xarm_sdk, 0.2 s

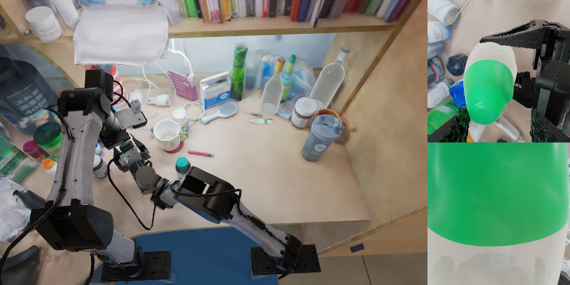R 374 280 145, 84 50 19, 49 -86 9, 61. L 330 263 248, 27 12 -95, -82 -49 -30, 49. Camera -88 -14 897, 51 -1 -86, -4 -100 -1
right.set_servo_cartesian([373.7, 280.0, 145.0, 25.2, -77.7, -175.0])
right.set_gripper_position(547)
left.set_servo_cartesian([330.0, 263.3, 247.9, -162.7, -1.7, -60.0])
left.set_gripper_position(439)

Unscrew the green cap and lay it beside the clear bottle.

right.set_servo_cartesian([370.9, 278.8, 156.5, 16.8, -76.0, -166.2])
right.set_gripper_position(364)
left.set_servo_cartesian([338.3, 267.0, 246.5, -161.2, -2.4, -60.1])
left.set_gripper_position(446)
